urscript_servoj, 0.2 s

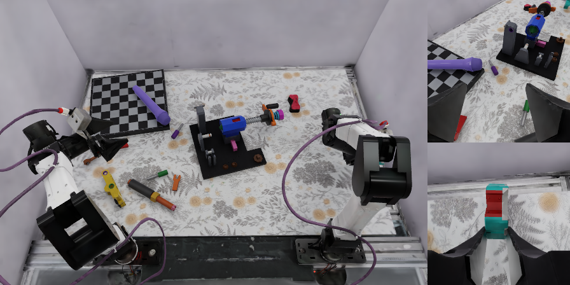R joints -4 100 58 -48 61 90, 279 -455 83, -6 -87 -48, -100 7 -1, 24. L joints 37 73 51 -30 83 51, 299 323 235, 65 -75 -9, -76 -66 1, 79. Camera -181 24 963, 51 2 -86, 0 -100 -2
servoj([-0.0693, 1.7396, 1.0084, -0.8391, 1.0563, 1.5755]) # right
rq_move(188) # right
servoj([0.6396, 1.2743, 0.8960, -0.5284, 1.4539, 0.8875]) # left
rq_move(37) # left

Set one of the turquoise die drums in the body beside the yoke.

servoj([-0.0681, 1.7101, 1.0610, -0.9339, 1.0550, 1.5766]) # right
rq_move(229) # right
